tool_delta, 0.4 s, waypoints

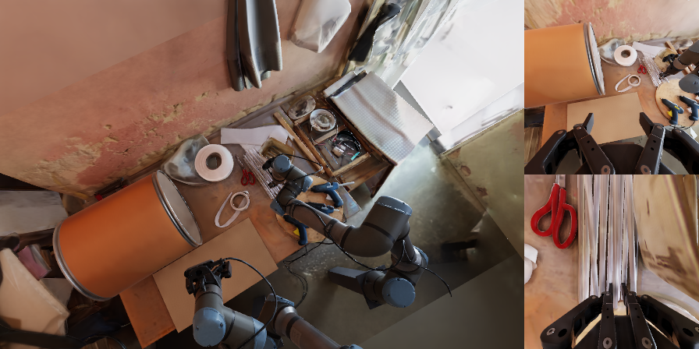R 91 1377 372, 0 100 0, 78 0 63, 20. L -182 961 -41, -19 88 44, 93 1 37, 87. Camera 1400, 0 96 29, 100 0 0

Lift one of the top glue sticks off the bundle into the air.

R499501500500500500498
